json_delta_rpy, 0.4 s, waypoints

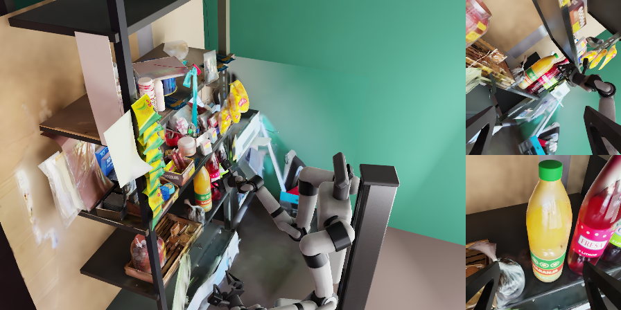R 552 -364 -131, 77 -51 -38, -55 -83 0, 76. L 459 195 -187, 53 -83 16, -56 -20 81, 81. Base. Camera 277 1336 1197, 10 -82 -56, -99 -12 0

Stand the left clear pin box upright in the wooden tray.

{"right": {"position": {"x": 0.5, "y": 1.3, "z": 97.8}, "rotation": {"roll": 0.3, "pitch": -0.2, "yaw": 0.3}, "grip": 0.84}, "left": {"position": {"x": -0.3, "y": 0.0, "z": 97.4}, "rotation": {"roll": 0.0, "pitch": 0.1, "yaw": 0.0}, "grip": 0.89}}
